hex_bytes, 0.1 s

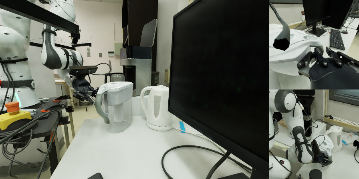R -175 158 532, 73 42 -54, -60 0 -80, 40. Camera 221, 0 19 98, 100 0 0

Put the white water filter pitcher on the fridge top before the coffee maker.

8008008008008008008B5
